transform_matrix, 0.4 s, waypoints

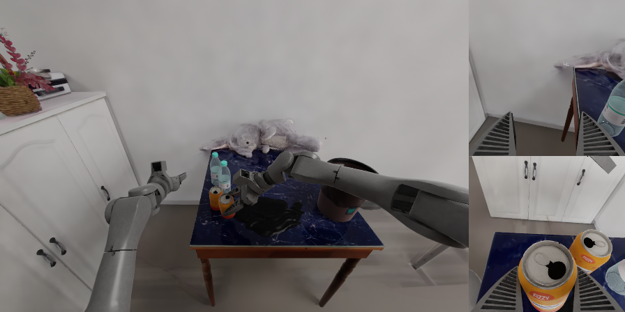R 565 62 110, 14 65 -75, 99 -5 14, 75. L 685 314 172, 88 9 -46, 14 -99 9, 92. Base. Camera 48 28 696, 84 0 -54, 0 -100 0
right matrix: -0.049 0.989 0.137 0.565 0.757 -0.053 0.652 0.062 0.652 0.136 -0.746 0.110; gripper: 0.075
left matrix: 0.449 0.145 0.882 0.685 0.143 -0.986 0.089 0.314 0.882 0.087 -0.463 0.172; gripper: 0.092
base: 0.000 0.000 0.000

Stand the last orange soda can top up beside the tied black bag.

right matrix: 0.084 0.992 0.095 0.551 0.695 -0.127 0.708 0.080 0.714 0.007 -0.700 0.075; gripper: 0.070
left matrix: 0.450 0.145 0.881 0.685 0.143 -0.986 0.089 0.314 0.881 0.086 -0.465 0.171; gripper: 0.093
